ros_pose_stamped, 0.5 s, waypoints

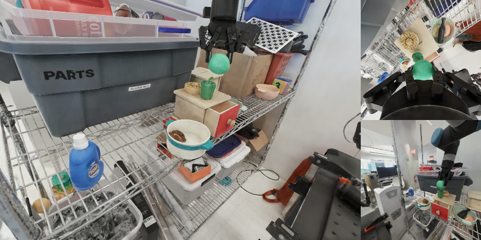R 691 -87 236, -22 15 -96, -59 -81 1, 49. Camera 358 372 345, 61 -60 -51, -66 -75 9
pose: {position: {x: 0.6911, y: -0.0873, z: 0.2360}, orientation: {x: -0.942, y: 0.308, z: 0.129, w: 0.039}}
gripper: {position: 0.0487}

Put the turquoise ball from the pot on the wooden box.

pose: {position: {x: 0.7140, y: -0.1340, z: 0.2002}, orientation: {x: -0.831, y: 0.540, z: 0.114, w: 0.070}}
gripper: {position: 0.0083}
